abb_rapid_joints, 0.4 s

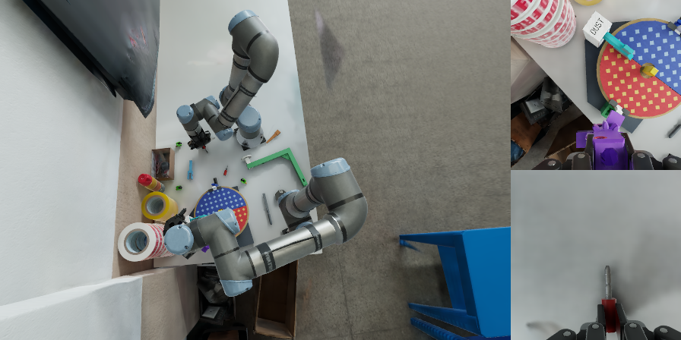R joints -80 -76 -154 -40 99 -90, 261 -353 19, -2 16 -99, 99 16 0, 13. L joints -93 -79 -91 -101 90 57, 392 147 391, -1 -1 -100, -87 -49 1, 27. Camera 219 244 1429, -11 -24 -96, -91 42 0
T_ROB_R: MoveAbsJ [-80.4,-75.6,-154.0,-40.3,99.0,-89.8], vmax, fine, tool0;
T_ROB_R: g_MoveTo 12.9;
T_ROB_L: MoveAbsJ [-93.5,-79.0,-90.8,-101.0,89.8,56.7], vmax, fine, tool0;
T_ROB_L: g_MoveTo 27.2;

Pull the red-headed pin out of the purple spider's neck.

T_ROB_R: MoveAbsJ [-80.2,-75.5,-153.9,-40.2,98.9,-89.6], vmax, fine, tool0;
T_ROB_R: g_MoveTo 26.7;
T_ROB_L: g_MoveTo 0.1;
